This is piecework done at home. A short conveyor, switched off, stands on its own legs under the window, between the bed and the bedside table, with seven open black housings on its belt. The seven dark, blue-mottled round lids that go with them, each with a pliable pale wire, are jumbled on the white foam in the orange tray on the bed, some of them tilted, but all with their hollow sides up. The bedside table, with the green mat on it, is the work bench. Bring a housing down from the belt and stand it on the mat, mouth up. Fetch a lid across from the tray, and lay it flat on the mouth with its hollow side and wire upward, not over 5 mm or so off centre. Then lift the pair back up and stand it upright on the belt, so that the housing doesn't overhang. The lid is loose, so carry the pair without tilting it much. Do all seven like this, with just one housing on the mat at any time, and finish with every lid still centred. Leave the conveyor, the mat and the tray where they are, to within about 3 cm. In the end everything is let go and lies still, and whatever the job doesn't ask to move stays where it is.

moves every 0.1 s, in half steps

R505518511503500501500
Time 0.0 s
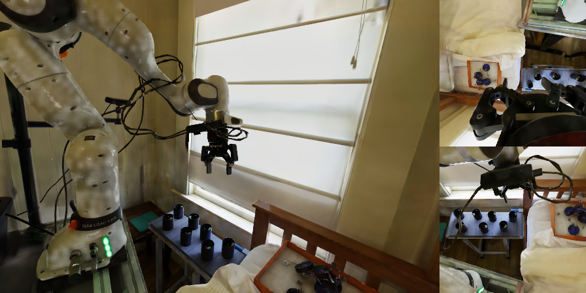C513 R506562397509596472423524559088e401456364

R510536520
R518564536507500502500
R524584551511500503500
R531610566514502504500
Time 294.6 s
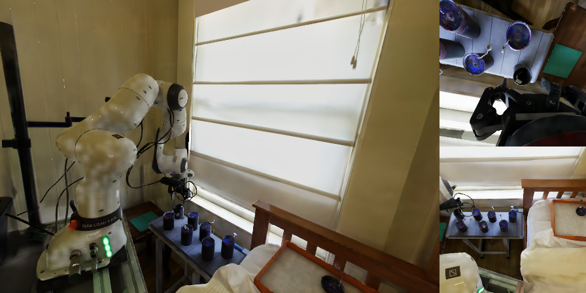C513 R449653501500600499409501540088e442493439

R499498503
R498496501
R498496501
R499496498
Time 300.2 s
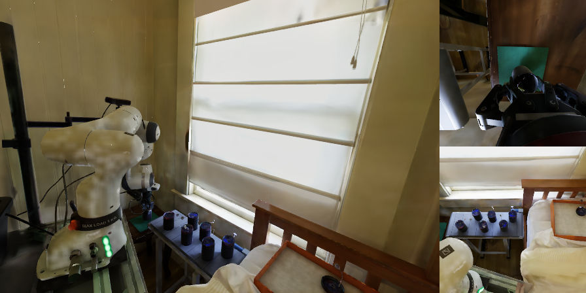C513 R388691526501600501422500562062e406536456

R495526506
R497520503
R497514503
R496510501
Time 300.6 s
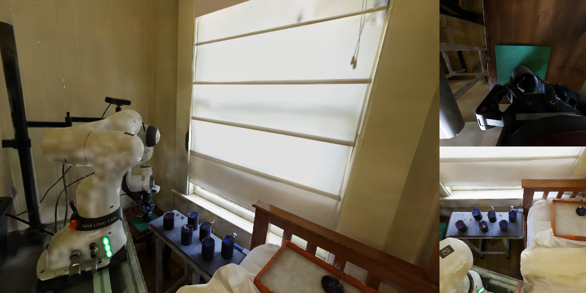C513 R388695526501600501422500562062e406540456

R498508501
R497504499
hold
R497498499
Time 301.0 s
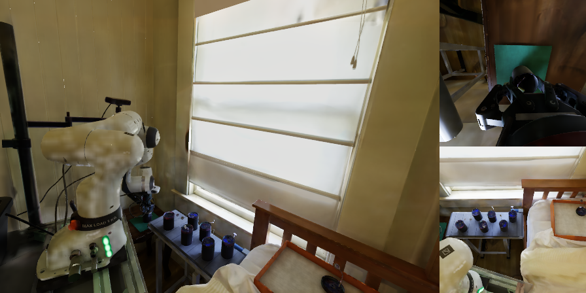C513 R387696527501600501422500562062e406541456

R497498499
R499498498496500501523
R499498496498498501523
R499498498498498501523
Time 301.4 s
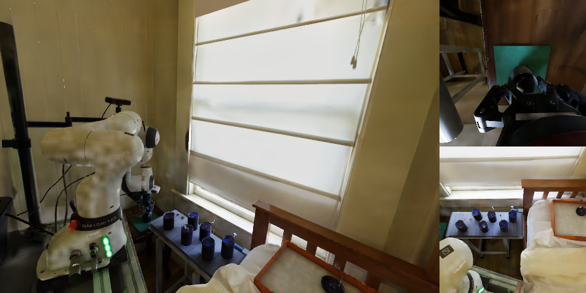C513 R387696527500600500423500564073e405542456

R501498497500498500516
R501498497500498500508
hold
hold
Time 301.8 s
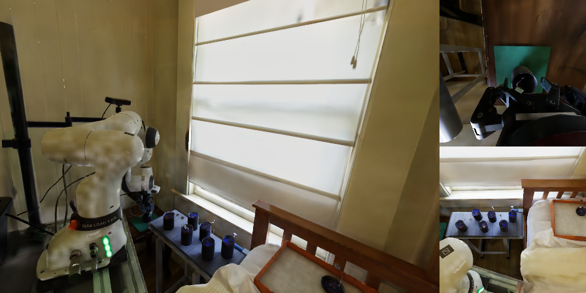C513 R387695527500600500422500563085e405542456

hold
hold
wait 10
R501474502
R501452502
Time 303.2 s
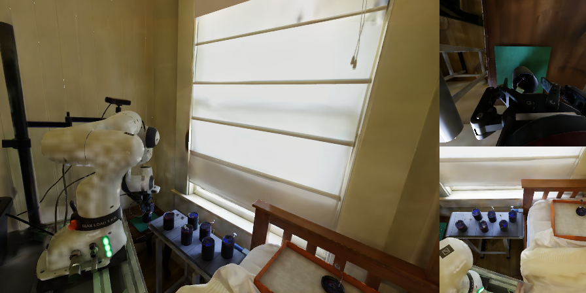C513 R387695526500600500422500563086e405540456

R500418500
R501390497
R503356491
R507332483
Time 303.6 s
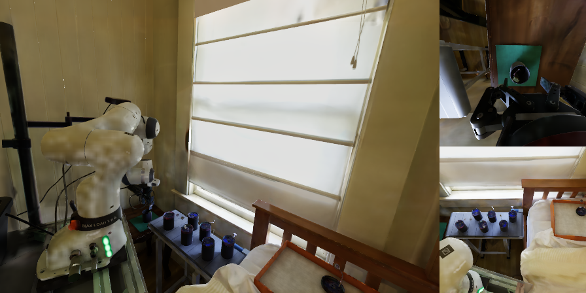C513 R387680529500600502422499562086e406527455

R528318462
R547312441
R579330410492502500500
R606350389492502500500
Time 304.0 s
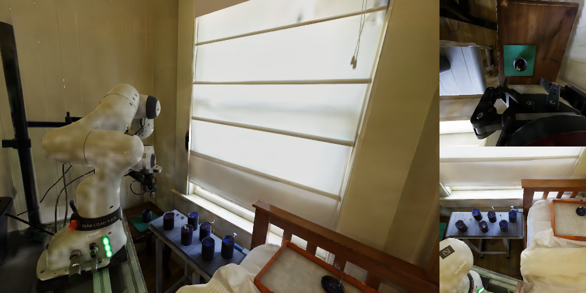C513 R394656525501600502422499563086e410504449

R627384370492502500500
R637412363494502502500
R639434362499502503500
R638448366501504502500
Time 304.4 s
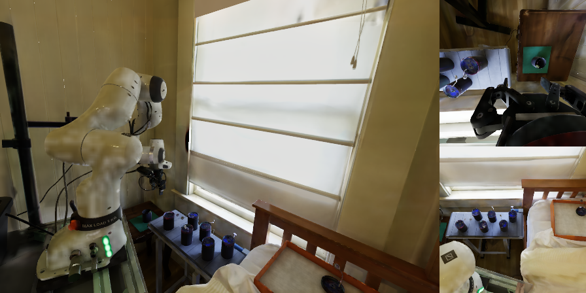C513 R415643506501600499425501566086e420486439

R636452372501504502500
R636454378503504501500
R635452382503504501495
R636452386504504501495
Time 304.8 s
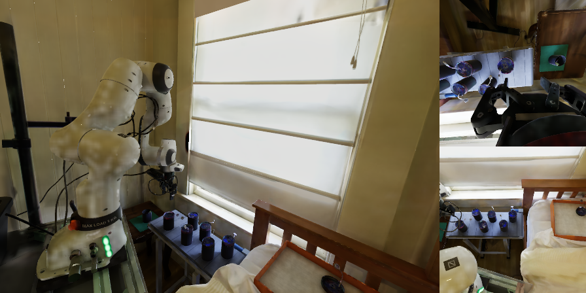C513 R437639487500600498428502569082e430477429

R637452388504504501495
R637452390504502501500
R638452392504502501500
R640452393504502499500
